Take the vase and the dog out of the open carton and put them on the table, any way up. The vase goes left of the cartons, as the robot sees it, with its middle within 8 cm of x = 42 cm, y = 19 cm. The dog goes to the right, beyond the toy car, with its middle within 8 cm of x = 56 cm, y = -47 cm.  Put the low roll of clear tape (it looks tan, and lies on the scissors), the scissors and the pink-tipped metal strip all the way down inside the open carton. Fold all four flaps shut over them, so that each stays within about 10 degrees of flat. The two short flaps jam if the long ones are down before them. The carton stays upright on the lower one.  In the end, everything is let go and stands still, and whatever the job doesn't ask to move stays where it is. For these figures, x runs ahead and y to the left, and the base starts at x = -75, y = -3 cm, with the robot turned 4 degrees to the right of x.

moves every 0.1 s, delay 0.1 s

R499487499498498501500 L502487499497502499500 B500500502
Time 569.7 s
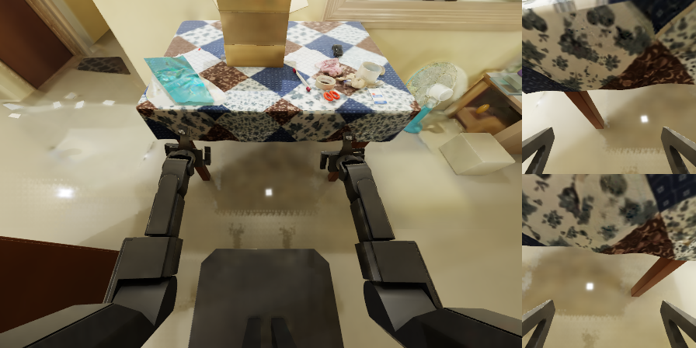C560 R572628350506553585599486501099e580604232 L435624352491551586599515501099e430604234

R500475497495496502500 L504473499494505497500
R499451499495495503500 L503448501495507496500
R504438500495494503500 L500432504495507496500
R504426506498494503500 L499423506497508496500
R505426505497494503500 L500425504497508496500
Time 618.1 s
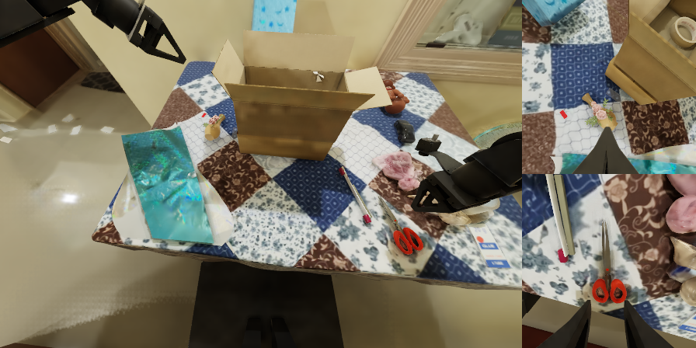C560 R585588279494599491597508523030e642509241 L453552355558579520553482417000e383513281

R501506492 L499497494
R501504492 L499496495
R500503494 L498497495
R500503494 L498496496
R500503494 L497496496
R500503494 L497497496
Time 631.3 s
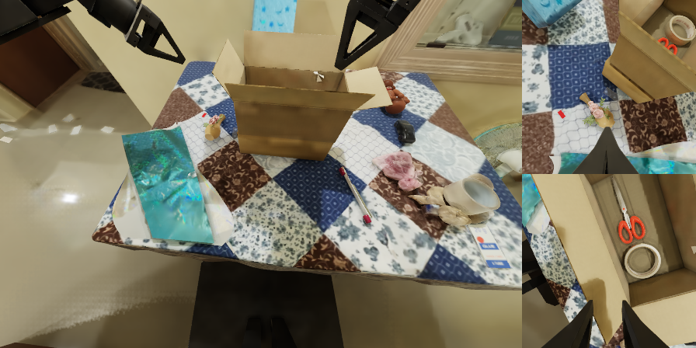C560 R532538323473596501548513587028e610477281 L453551353558579520552482416000e382512280

R532497476498509502500e533510468
R532498476498510502500e532512467
R530498477499510502500
R528497476500509502500
R528503476499510502507
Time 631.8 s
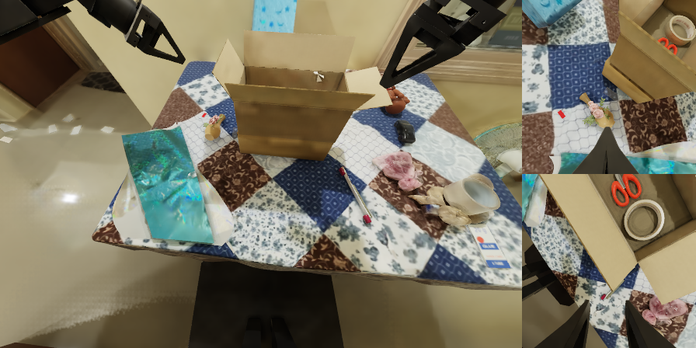C560 R547539313473596502563516576032e624481266 L453551353558579520552482416000e382512280

R528511476497512502507
R526513477498512501500
R521518479499510501500
R518523481499510502500
R517528481498510502500
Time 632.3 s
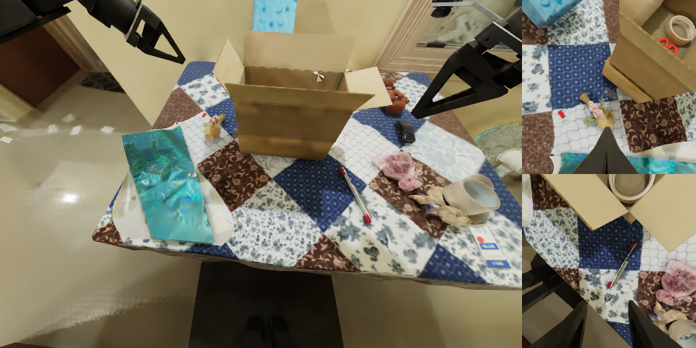C560 R561547302472596505578519560038e634489252 L453551353558579520552482416000e382512280

R513533484498510502500
R508537485497509502500
R505538485496508501500e508524496
R505537486497509501500e507525497
R502535488498508503500
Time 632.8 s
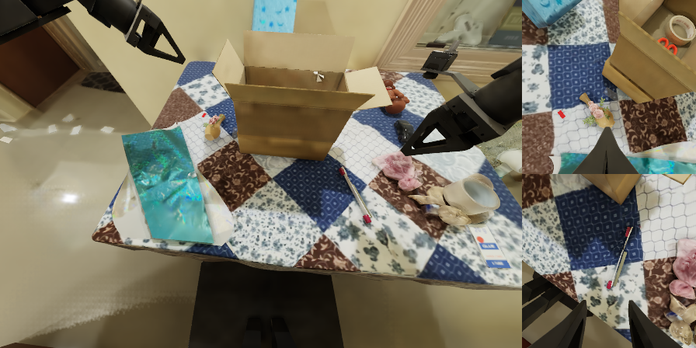C560 R565565296472596507587522545038e638497248 L453551353558579520552482416000e382512280

R503532490499508502500
R503522492498505501500
R503523489497505501500
R504523495499507501500
R505527490496506501500e503516499
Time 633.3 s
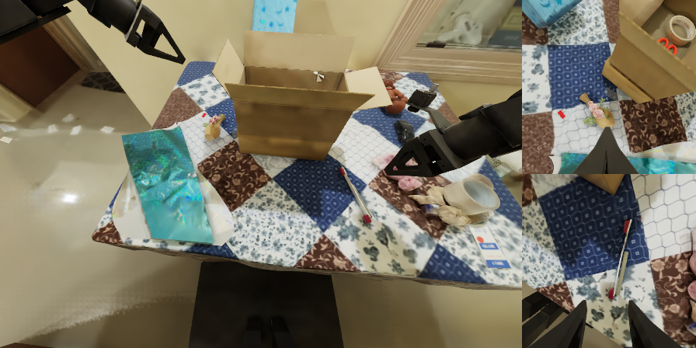C560 R566576294471595510590524537038e639503249 L453551353558579520552482416000e382512280

R504521492498505501500e503515498
R502513496500505501500
R502508499501503500500
R501509498500502501500
R502510497499503501500
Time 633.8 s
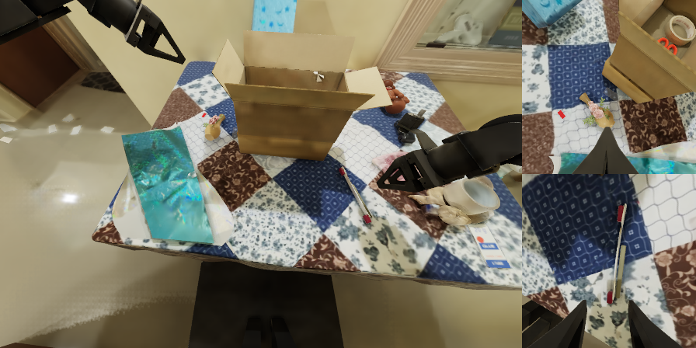C560 R567584291471595510592525530038e640507250 L453551353558579520552482416000e382512280

R503510497498503500500
R503509497498503500500
R503509498499503500500e502508498
R503509498499503500500e502508497
R502504501
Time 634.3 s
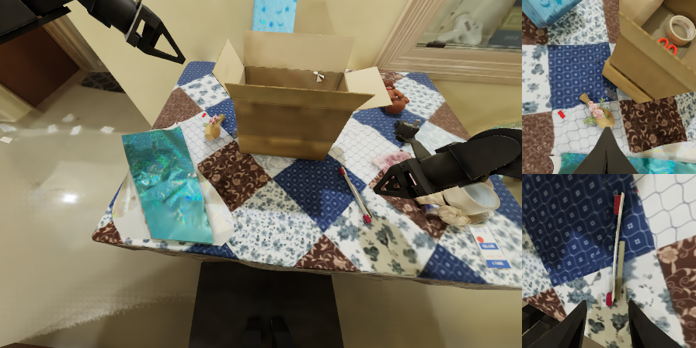C560 R567589289471595509593526527038e640509250 L453551353558579520552482416000e382512280

R502499504
R502498504
R502498504
R503499503
R502500501
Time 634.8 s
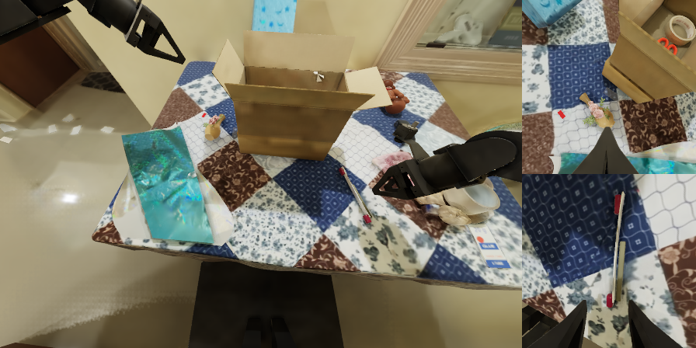C560 R567589290471595510593526527038e640510250 L453551353558579520552482416000e382512280

hold
hold
hold
R499512504
R496524508
R496530509
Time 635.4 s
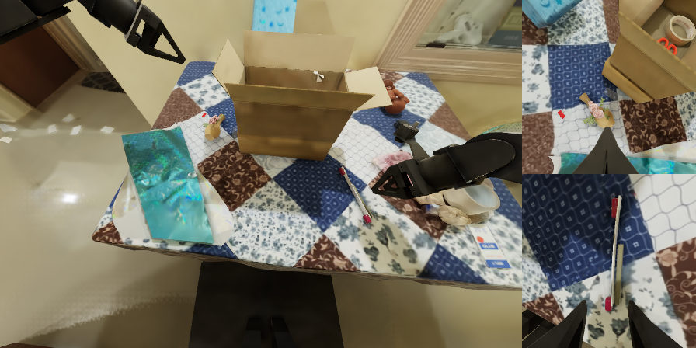C560 R567592292470595513593526525038e639511252 L453551353558579520552482416000e382512280

R495528507
R498523505
R499517503
R498514502
R498513503
